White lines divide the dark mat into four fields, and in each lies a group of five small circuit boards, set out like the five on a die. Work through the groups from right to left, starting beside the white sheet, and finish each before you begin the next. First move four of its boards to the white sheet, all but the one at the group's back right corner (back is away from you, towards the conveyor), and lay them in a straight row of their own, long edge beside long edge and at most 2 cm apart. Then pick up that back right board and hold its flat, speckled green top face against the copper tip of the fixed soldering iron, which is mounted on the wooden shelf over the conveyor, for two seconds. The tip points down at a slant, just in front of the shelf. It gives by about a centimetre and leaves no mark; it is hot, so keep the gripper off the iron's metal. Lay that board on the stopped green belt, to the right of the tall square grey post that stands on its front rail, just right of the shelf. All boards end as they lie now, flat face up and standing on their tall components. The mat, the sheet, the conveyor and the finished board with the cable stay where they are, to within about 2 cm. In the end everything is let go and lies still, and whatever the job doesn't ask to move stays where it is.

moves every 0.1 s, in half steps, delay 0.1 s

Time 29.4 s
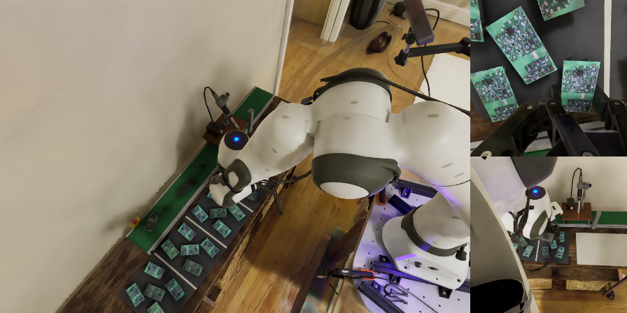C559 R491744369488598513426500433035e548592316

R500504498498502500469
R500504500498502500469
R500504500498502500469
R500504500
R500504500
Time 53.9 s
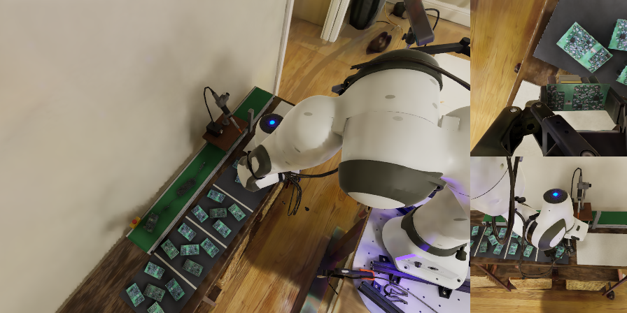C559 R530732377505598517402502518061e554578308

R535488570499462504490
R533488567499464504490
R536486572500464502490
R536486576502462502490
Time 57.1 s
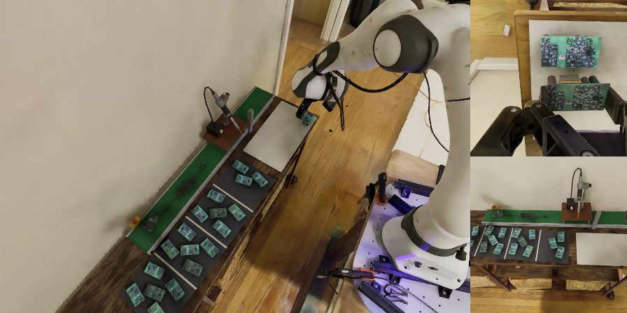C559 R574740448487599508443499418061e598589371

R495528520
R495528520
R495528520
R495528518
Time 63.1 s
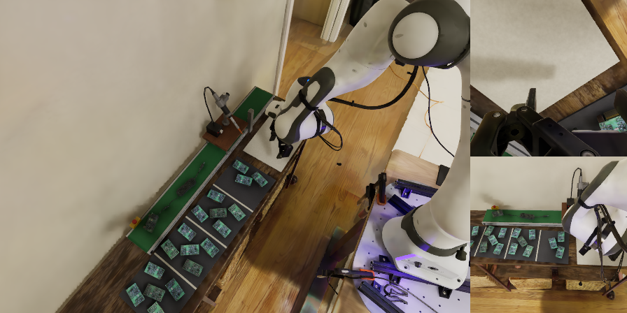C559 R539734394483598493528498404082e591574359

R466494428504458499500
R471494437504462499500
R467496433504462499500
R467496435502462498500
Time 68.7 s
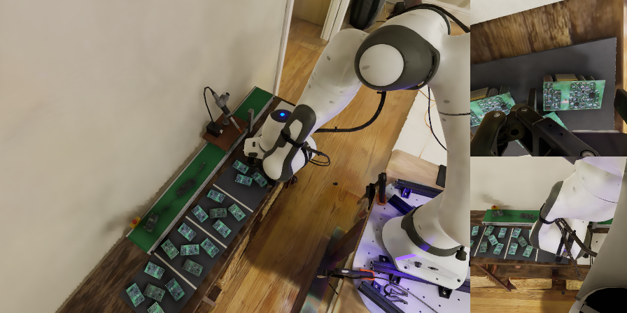C559 R524745367488598487565498424082e577582355

R500506502
hold
hold
hold
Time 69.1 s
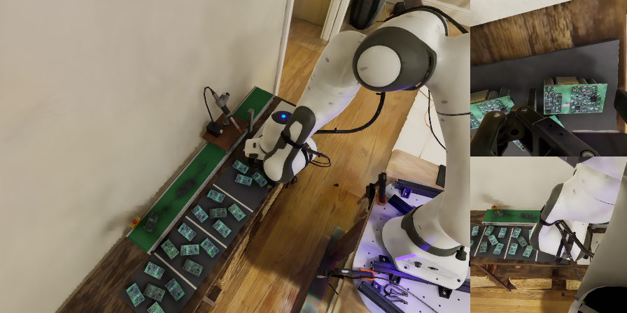C559 R524746367487598488565499424082e576583356

hold
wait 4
R500498498500500500460
R500498498500500500460
R500498498500500500460
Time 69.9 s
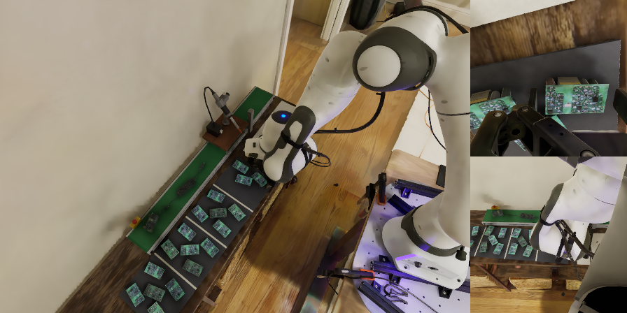C559 R524746368487598488565500424072e576583356

R500498498500500500460
R500498498498500500460
R500498498498500500460
R500498498498500500460
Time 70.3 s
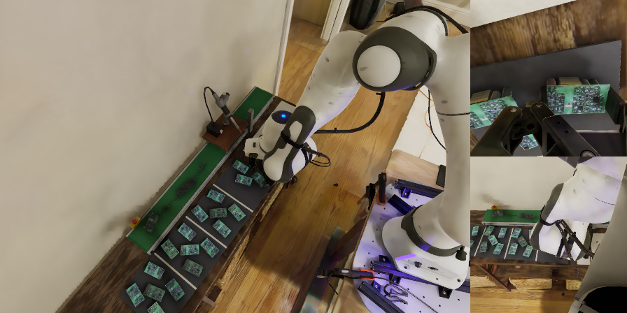C559 R524746368486598488565500424061e576583356

R500498498
R501498496
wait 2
R505476497
R509454495
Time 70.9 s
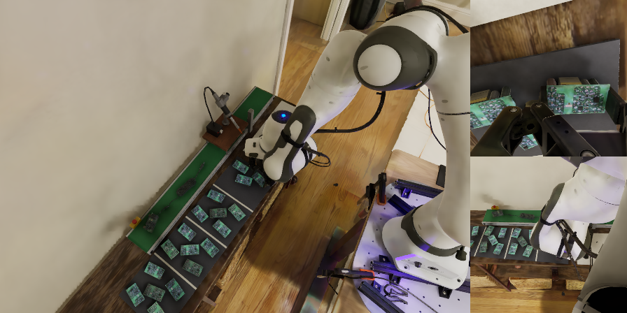C559 R524746368486598487565499424061e577583356

R511428506
R518406515
R533410539503510496490
R544424559503518496490
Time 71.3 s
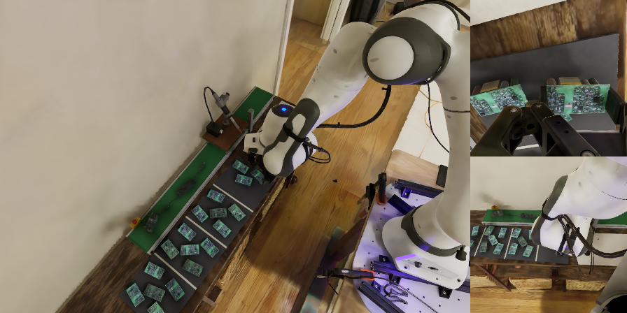C559 R523740370486598487565499424061e580579356

R548446563503524496490
R549466568500534498490
R549480570500542498490
R538488558498540498490
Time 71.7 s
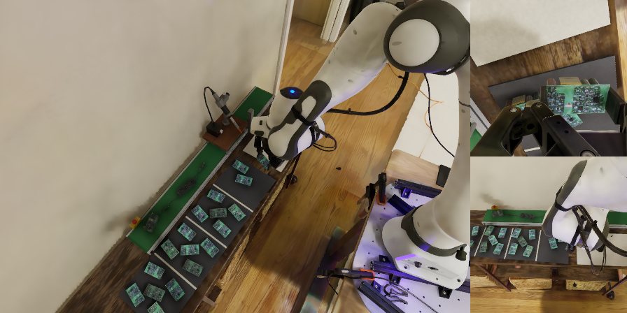C559 R529732381485598489557500418061e587573355

R535490564500542498490
R532490573500546498490
R525490568500542498490
R528492575500544498490
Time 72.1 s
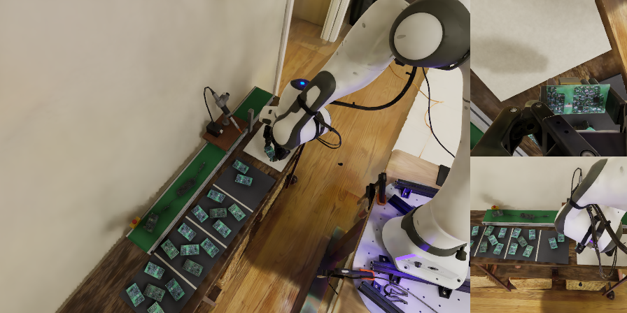C559 R536732391484598492541499409061e590573358

R529494579500546498490
R524496570500542500490
R528498575500544500490
R529500579498546500490
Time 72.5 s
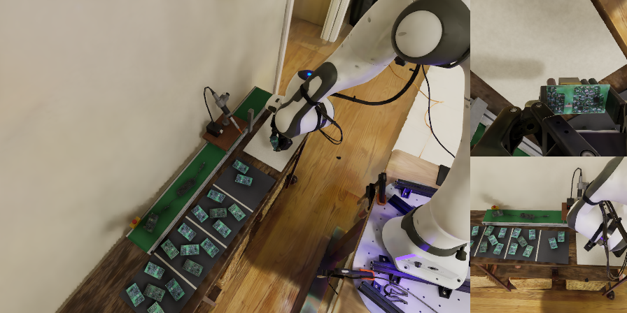C559 R541731402483598496524500403061e593573359

R524504572498542500490
R525506578498542500490
R525508582500546500490
R520510574500542500490
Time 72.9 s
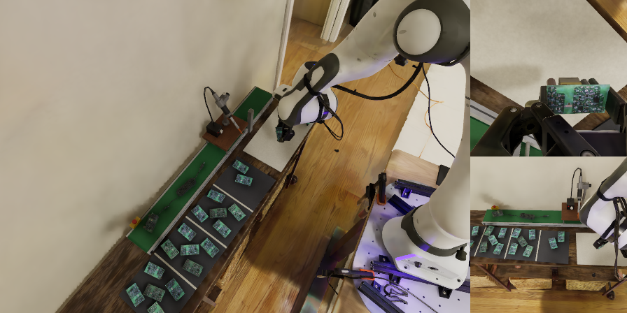C559 R547730412483598498505499400061e595573361

R523510578500544500490
R525510582498546500490
R522508576500542500490
R523508582500542500490
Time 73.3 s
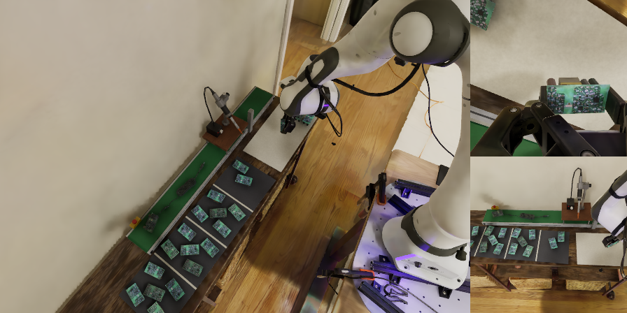C559 R552730423483599502486499401061e595576362

R524508586500546500490
R520508575500542500490
R518508583500542500490
R518510587500544500490
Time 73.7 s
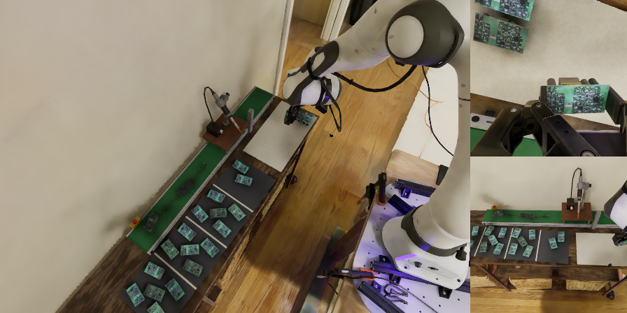C559 R558730435484599505466499406061e596579365

R515510583502540500490
R516516589502536500490
R515524591502530500490
R515528593502528500490
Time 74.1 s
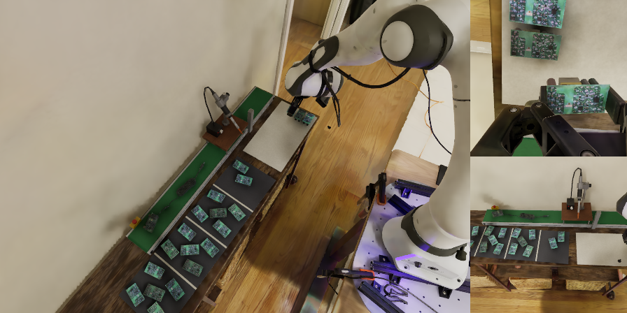C559 R562730445484599507452499412061e596582367

R506524572502522500490
R498538554502516500490
R492548539502510500490
R491550533502508500490
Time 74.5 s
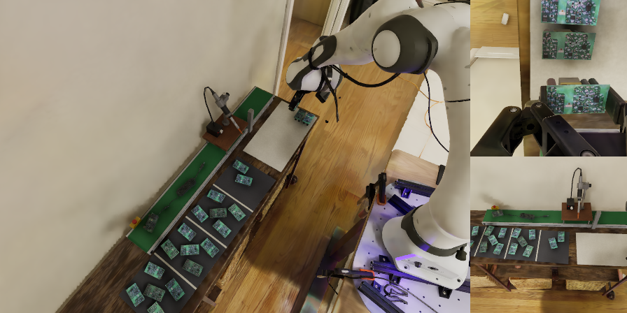C559 R566734454485599508446499416061e596589370

R492550527502508500490
R493544523502508500490
R491532519502508500490
R492526517502508500490
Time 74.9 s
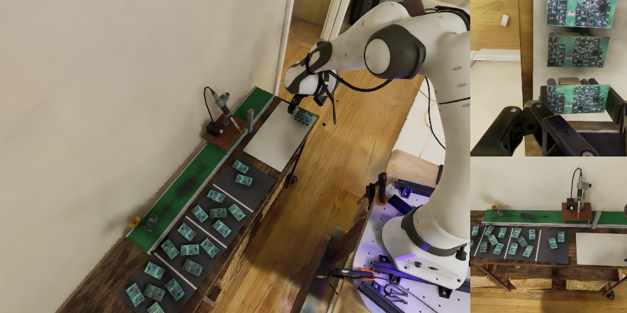C559 R566741455486599507446498416061e596595372

R492520515504508501490
R492516513504508501490
R492514513504506501490
R492514513504506501490
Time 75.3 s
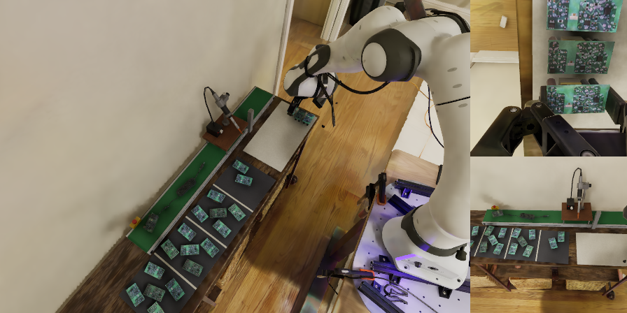C559 R566743455486599507446498416061e595597373

R492514511504506501490
R493514509506506501490
R492512511506506503490
R492508513506506503490
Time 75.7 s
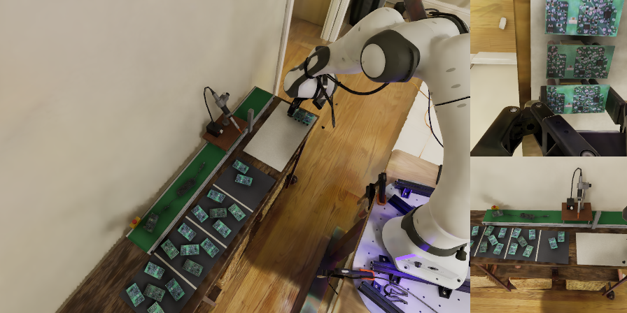C559 R566745454486599507445498416061e595598373

R490506513506506503490
R490504513506506503490
R488504512506506503490
R488504512504506503490
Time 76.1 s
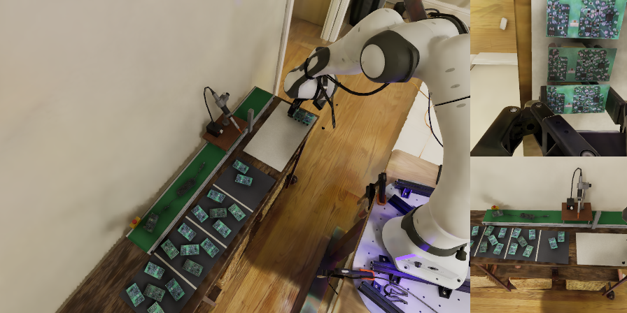C559 R567745454486599507445498417061e595598373

R488504510
R491504509
R493502505
R496502501
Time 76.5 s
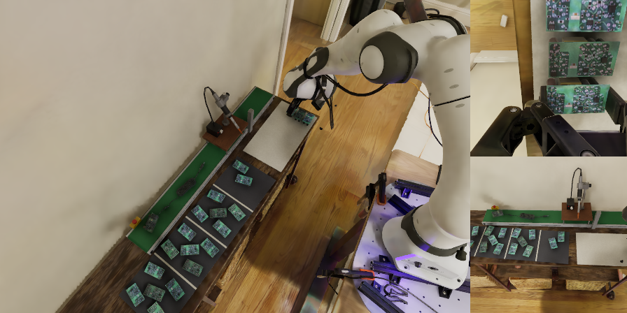C559 R565745456485598509443498418061e595599373

hold
hold
R506498501
R508498501
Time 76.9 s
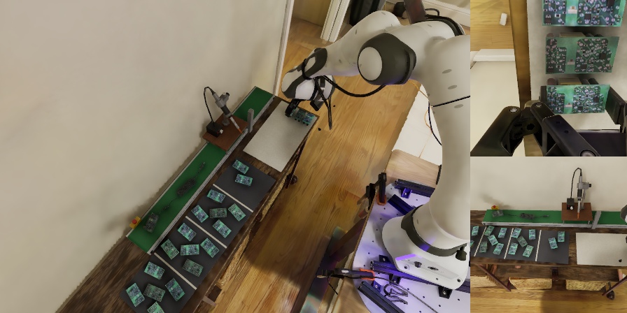C559 R564746456485598509443499418061e594600373

R506498501
hold
hold
hold
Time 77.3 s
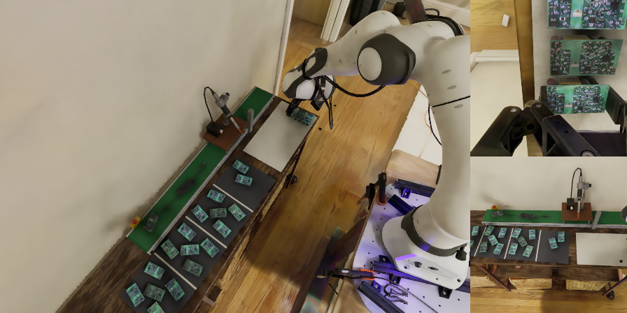C559 R565746456485598509443499418061e594600373

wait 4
R500498498500500500515
R500498498500500500515
R500498498500500500515
R500498498500500500509
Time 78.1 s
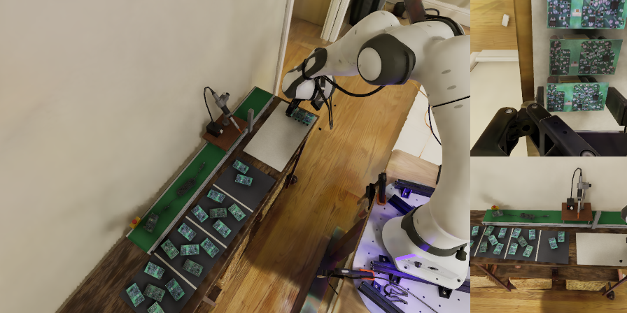C559 R565746456485598509443499418076e594599373

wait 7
R503480494
R504462488
R498440473
R492424456498502500500
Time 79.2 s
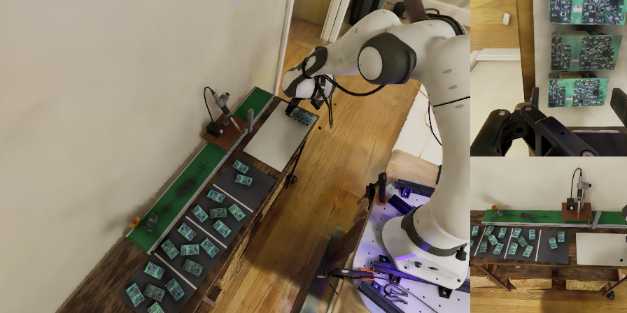C559 R565744457485598510443500418076e594598373

R482434429498514498500
R475448408498524498500
R476466400498528498500
R474482395499534496500
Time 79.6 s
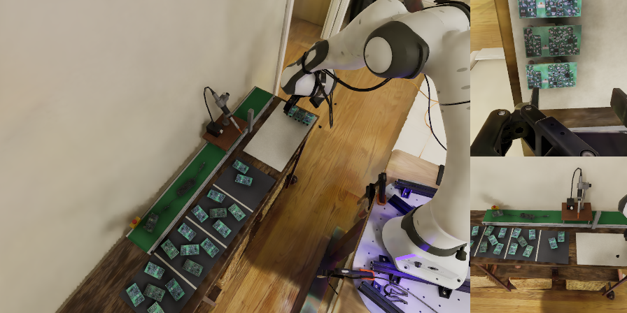C559 R561735450485598510438498422076e592589368

R478490396501536496500
R481492406501536496500
R479492408500536498512
R477492408500538498512
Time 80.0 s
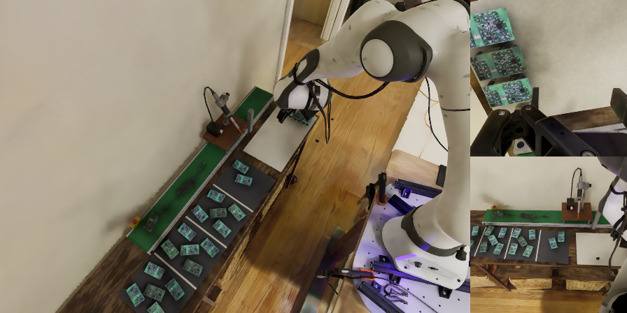C559 R555734436487598512426499433076e585583361

R476490414500538498511
R474490413500538498500
R468490413502538498500
R469490417502536498500
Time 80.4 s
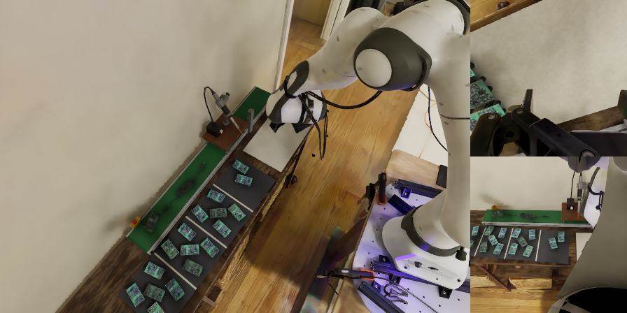C559 R550734423490599514414498449088e578580355

R465490416502536498500
R463490416500538498500
R465490420500536498500
R461490422502536498500
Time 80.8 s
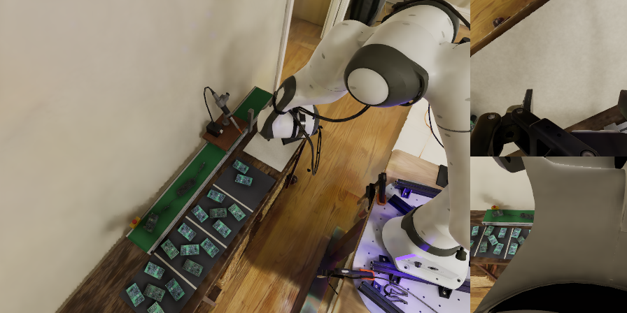C559 R543734411493599515406499465088e570579345

R457490419502538498500
R458492423502536498500
R454494423500536498500
R452496423498536500500
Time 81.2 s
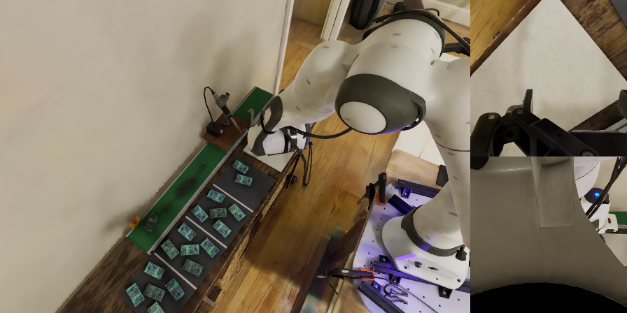C559 R535733399496598517401499483088e562578333

R456498427498536498500
R455502431498536498500
R453504431500536498500
R454510437501536496500
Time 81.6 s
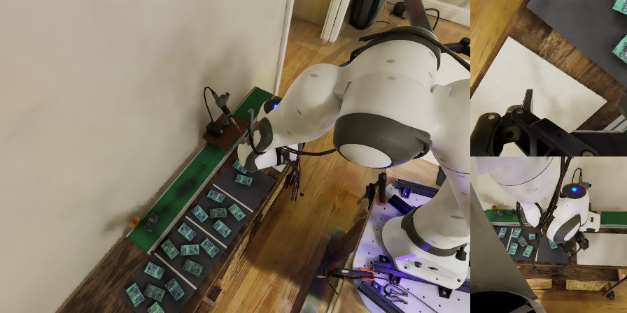C559 R526731388499599517400498502088e556578319

R452516439503536496500
R451518445503534494500
R452522455503532496500
R462522472503522496500
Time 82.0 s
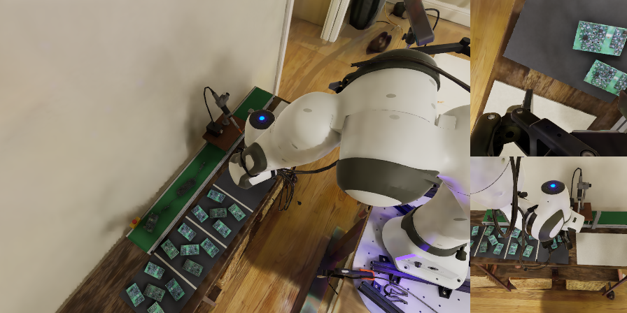C559 R519731376502599516402499520088e553579307

R468524483503516496500
R473526490503512496500
R475526492503510496500
R477526493503508496500
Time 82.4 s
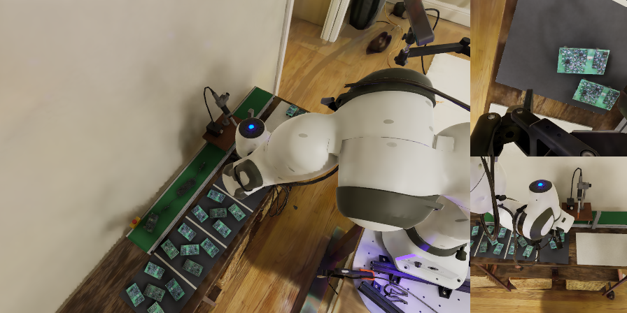C559 R513732370503599515404499529088e551581300

R481524493503506496500
R484528496503504496500
R488530500503502494500
R490532501
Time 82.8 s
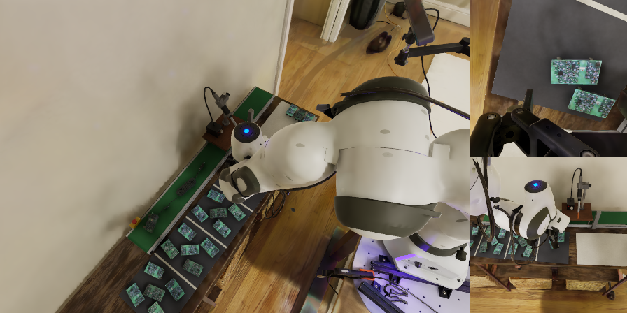C559 R511733368503599515405499531088e550583298

R490534503
R492530503
R493526505
R493522505
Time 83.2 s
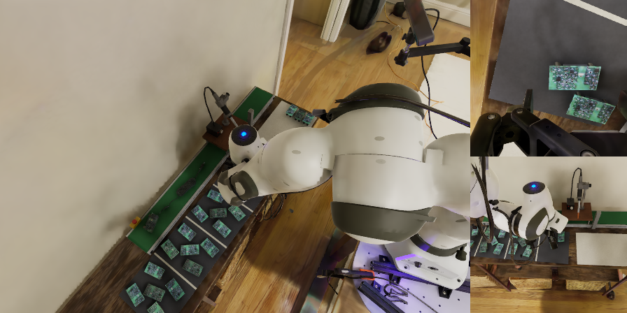C559 R510735368504599516405499531088e549585297

R495520505
R495518503
R497518504
R497516506
